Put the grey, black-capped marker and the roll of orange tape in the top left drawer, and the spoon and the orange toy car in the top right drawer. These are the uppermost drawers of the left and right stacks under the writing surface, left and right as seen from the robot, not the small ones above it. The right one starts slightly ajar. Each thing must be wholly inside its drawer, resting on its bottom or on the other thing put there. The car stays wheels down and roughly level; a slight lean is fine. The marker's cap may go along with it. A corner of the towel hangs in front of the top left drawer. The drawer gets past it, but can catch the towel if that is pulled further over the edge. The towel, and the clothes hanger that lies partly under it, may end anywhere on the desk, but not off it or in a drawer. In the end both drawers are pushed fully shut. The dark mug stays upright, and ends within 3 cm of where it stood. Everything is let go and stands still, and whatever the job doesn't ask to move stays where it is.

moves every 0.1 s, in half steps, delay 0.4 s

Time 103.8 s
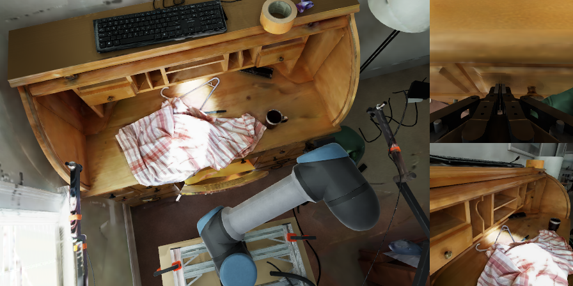C571 R625798351484579559596500526001

R497500503
hold
hold
R497500503
hold
hold
R497500503
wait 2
R499494493
R502488482
R504484478
R499476472501500499514
R492470470501500499514
R485466471500500497514
R479464470499500499514
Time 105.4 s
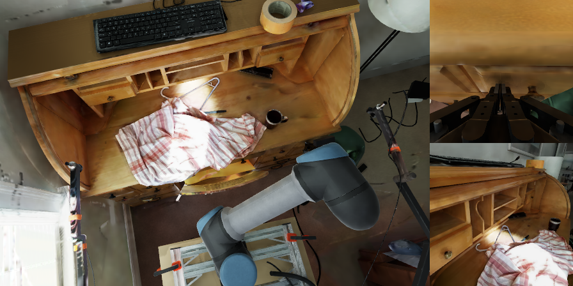C571 R625798351483579559596500527001

R479464470497500497509
R478462469
R483470475
R480470478497500497528
